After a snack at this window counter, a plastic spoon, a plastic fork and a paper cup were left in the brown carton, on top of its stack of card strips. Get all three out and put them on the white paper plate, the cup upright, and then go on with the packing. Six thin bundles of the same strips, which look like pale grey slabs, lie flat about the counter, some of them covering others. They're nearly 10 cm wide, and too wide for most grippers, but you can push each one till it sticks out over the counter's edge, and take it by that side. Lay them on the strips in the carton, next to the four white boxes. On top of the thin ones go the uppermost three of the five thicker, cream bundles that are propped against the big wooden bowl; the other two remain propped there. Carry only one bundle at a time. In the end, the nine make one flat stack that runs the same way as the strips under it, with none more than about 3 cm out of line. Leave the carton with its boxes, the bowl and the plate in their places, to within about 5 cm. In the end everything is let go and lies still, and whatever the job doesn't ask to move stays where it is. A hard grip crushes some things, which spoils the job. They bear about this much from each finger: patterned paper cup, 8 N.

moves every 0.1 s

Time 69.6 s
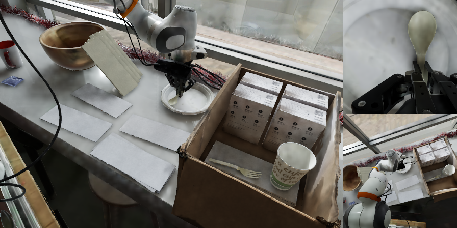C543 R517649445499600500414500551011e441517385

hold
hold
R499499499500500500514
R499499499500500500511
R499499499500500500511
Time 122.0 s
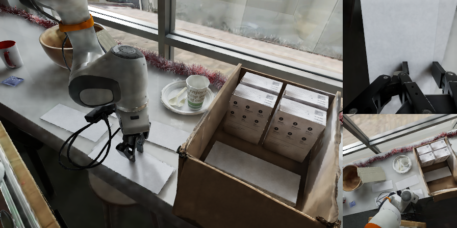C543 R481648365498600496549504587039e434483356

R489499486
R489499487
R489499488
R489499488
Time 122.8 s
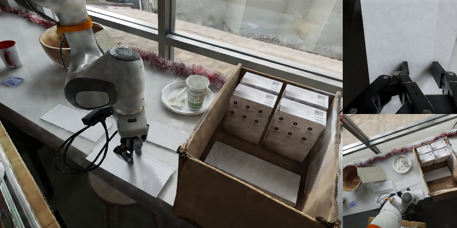C543 R480648363498600496549504587039e434483355

R491499492
R492499493
R494499496
R497499499
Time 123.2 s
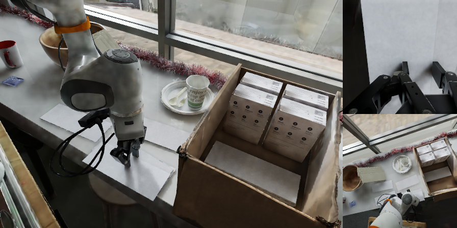C543 R478648360497600496549505587039e434482354

R499499501
R501499503
R502498503
R502498503
R502498503
R502498503
R502498503
R502499503
R501499502
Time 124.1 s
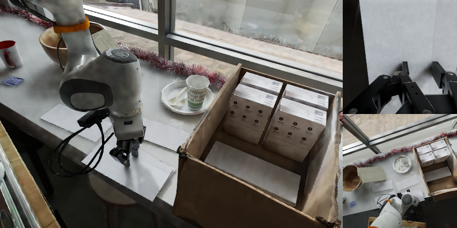C543 R478647361498600496549505587039e434482354

hold
hold
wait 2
R502496503500500500518
R503492506500500500518
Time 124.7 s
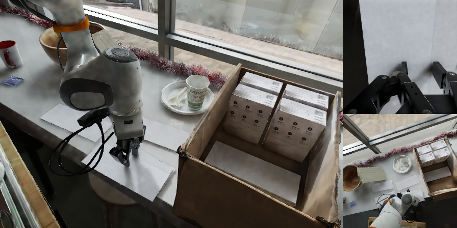C543 R478647361497600496548505587046e433481354

R503480506500500500516
R503469504500500500507
R503460502
R501455501
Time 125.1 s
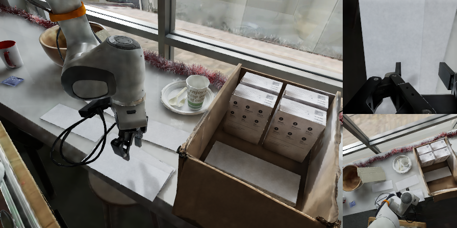C543 R479639363497600496548505588058e427477352

R498466498
R495479497
R495491496
R496499495
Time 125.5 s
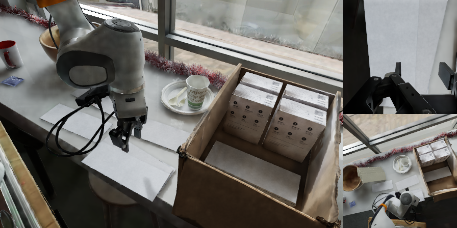C543 R479632364497600498548504588058e421473348

R497501495
R499501495
R500501496
R501500498
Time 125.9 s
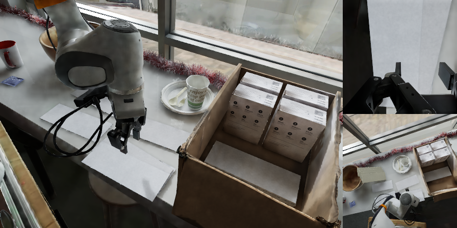C543 R478632363496600496548505587058e420473348

hold
hold
R501501500e500500500
R500501497e501500500
R498503493501500501500e502501499
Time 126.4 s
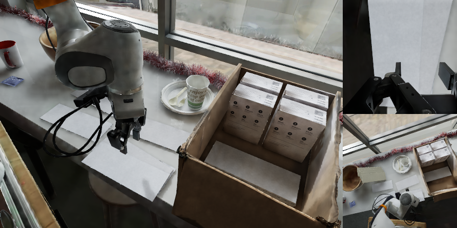C543 R478633362496600496549505587058e420473348

R496505488501500503500e504501498
R494506483502500504500e505502497
R492508479502499506500e507503496
R489510476503499508500e509503496
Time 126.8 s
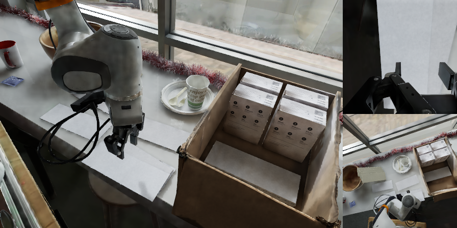C543 R476634358493600497549506587058e421473347

R486511474505498510500e511504496
R484513475506498510500e513505495
R482514475508498510500e515506495
R480515477509498510500e517507494
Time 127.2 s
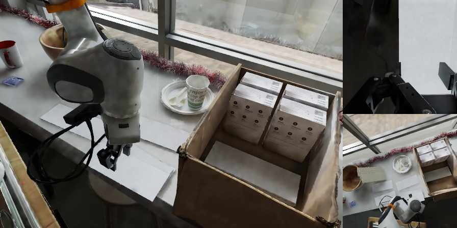C543 R471636350485599502548505587058e423473345

R478516481511499510500e518508494
R478515485513499509500e519508493
R478515488516499508500e519509491
R480514492517499506500e519509490
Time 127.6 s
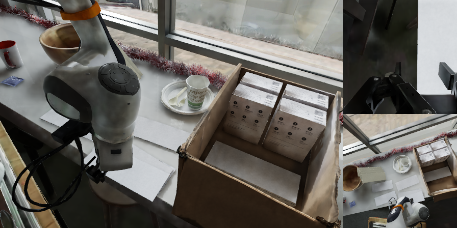C543 R464639344476596514548499588058e426474342

R482513495519499504500e520509489
R485512499520500501500e519510488
R489511502521501498500e519510487
R494510504521502495500e519510485
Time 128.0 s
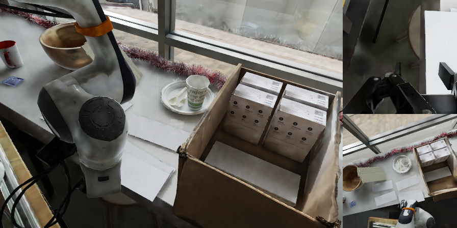C543 R458641343475591533549483585058e429475339

R498509506520502493500e519510484
R503508507519502490500e518510484
R508507507518503488500e517510483
R512507507517504486500e517510483
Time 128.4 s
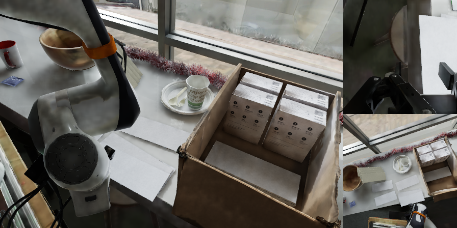C543 R457641344484585550549463579058e432477334

R515506505515505484500e517511482
R519506503513505482500e516511482
R521506501511505482500e515511482
R522505499509505482500e514510483
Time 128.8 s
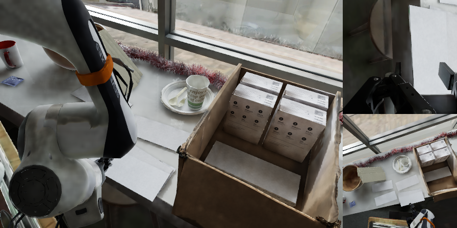C543 R461641345501579561546445570058e434478330

R523505497507505482500e514510484
R523505496505505483500e513510485
R522506495504505484500e512510485
R520506495503505486500e512510487
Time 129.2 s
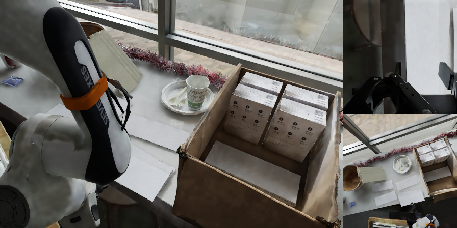C543 R467640344516574565539435565058e435479326

R518506494502504488500e511509488
R515507495501504491500e510508490
R513507496500503493500e509508492
R510507498500502495500e509507494
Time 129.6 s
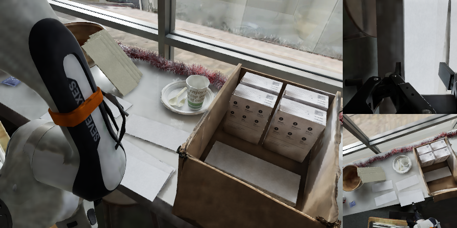C543 R469640343524572565536431563058e436479324

R508507499500501497500
R507508499
R507508498
R507508498
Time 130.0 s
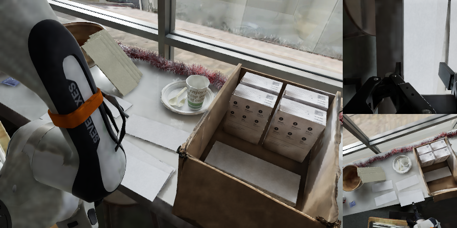C543 R470640343525572565535431563058e437480324

R505507498
R503506499
R502504499
hold
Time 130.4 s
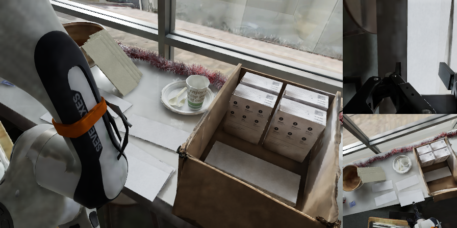C543 R471642343526571565535430562058e439481323

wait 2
R500498501
R499498501
R499498500
R499498500
R499498500
R499498500
R499498500
R502504505
R505510510
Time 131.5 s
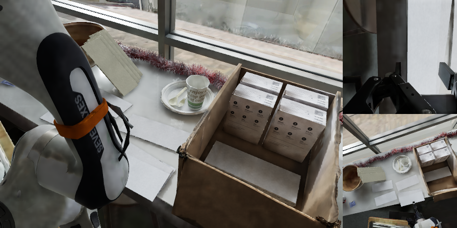C543 R472643343526571565535430562058e439482323

R507516514
R508522516
R508524514
R507524512
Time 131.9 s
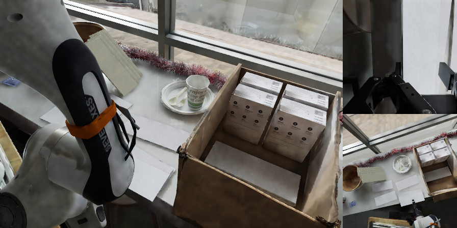C543 R474645347527571565535429562058e442484324

R504519507
R503515503
R502509503
R503505504
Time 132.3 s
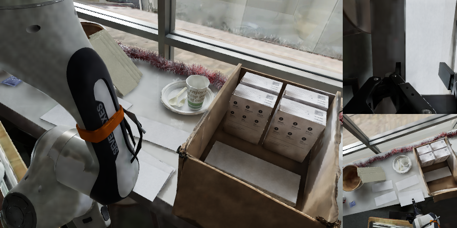C543 R475648349527571566535430562058e444486325

R503502505
R503500506
R503495505
R503491504
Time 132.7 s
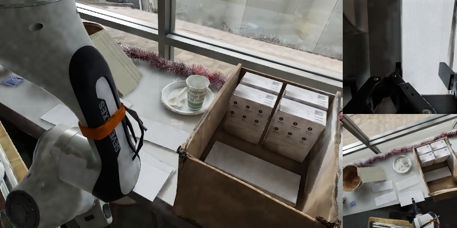C543 R475647350527570566534429562058e444486325

R503486504
R502481504
R501477505
R499475506
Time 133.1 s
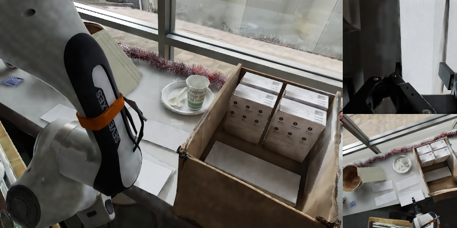C543 R478644351528569566534428561058e441484326

R498474508497499502500
R498473509497499502500
R498474510497499503500
R499475511498499503500
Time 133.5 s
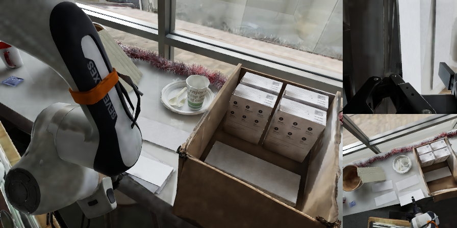C543 R479637353529570566534428561058e436479328

R497481508498499503500
R496488505498499503500
R494494501498499503500
R493497500498499503500
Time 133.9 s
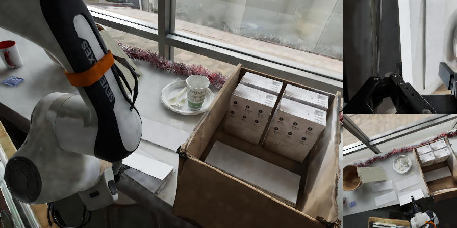C543 R480634355529570566533428561058e432476329

R493498499498499503500
R494498499498499503500
R495498500498499502500
R497498501
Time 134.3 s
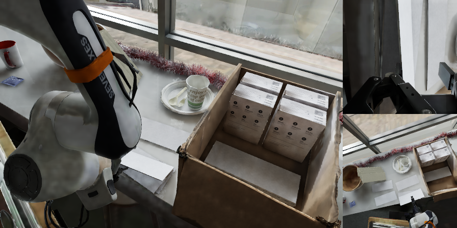C543 R479634355527571565534430562058e431476329

R498498501
hold
hold
hold
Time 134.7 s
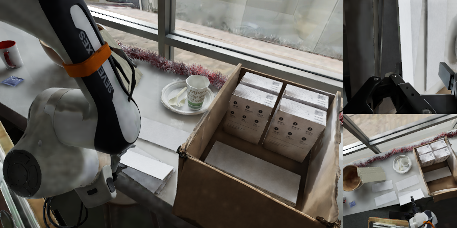C543 R478633355526572565534430563058e430475329

hold
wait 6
R501501500500500500460
R501501500500500500460
R501501500500500500460
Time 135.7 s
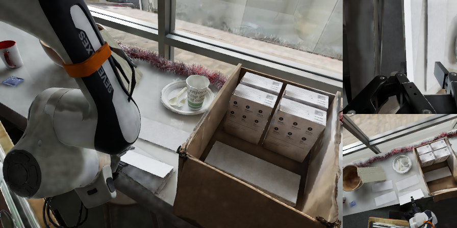C543 R478633355526572565534430563041e430475329

R501501500500500500460
R501501500500500500463
R501501500500500500472
R501501500500500500481
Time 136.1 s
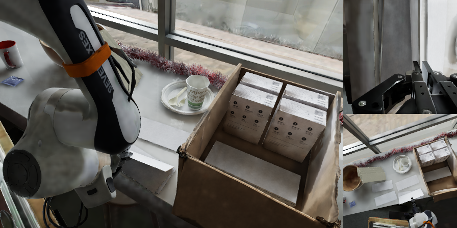C543 R478633355526572565534430563007e430475329

R501501500500500500490
R501501500500500500495
R501501500500500500495
R501501500500500500495
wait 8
R500477503
R499453506499500501495
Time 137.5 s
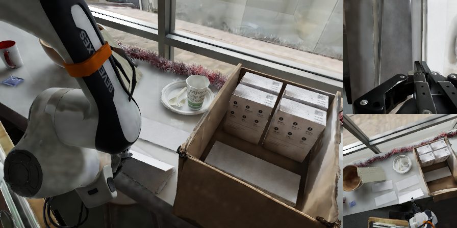C543 R479632355525572565535431563005e428474330

R503432515495501502495
R506416523492502502495
R501430521493501501495
R498429524492501501495
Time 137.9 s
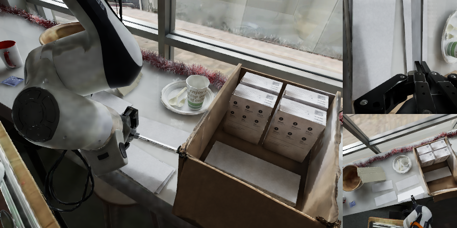C543 R484615361523577560537436568005e410467332

R496431523491502502495
R498427525490503504495
R500422529489503504495
R507422527489503503495
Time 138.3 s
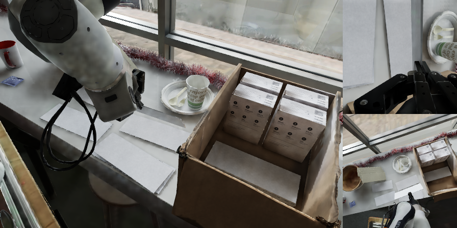C543 R487595370519584551540446575005e390463333

R515424523488504503495
R525442512491503503495
R531460503493503505495
R535476496495502506495
